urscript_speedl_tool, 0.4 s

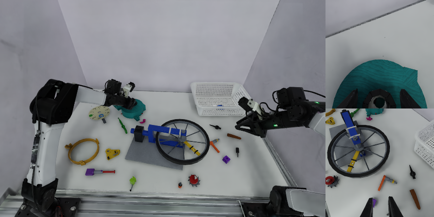R 318 454 423, -61 67 42, 57 0 82, 21. L -173 594 731, 41 62 67, 85 1 -53, 49. Camera 666, 2 66 75, 100 -2 0

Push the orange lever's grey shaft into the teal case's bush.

speedl(in_tool([0.000, 0.000, 0.000, 0.00, 0.00, 0.00]), a=5) # right
rq_move(200) # right
speedl(in_tool([0.004, -0.002, -0.093, 0.00, -0.01, 0.00]), a=5) # left
rq_move(121) # left
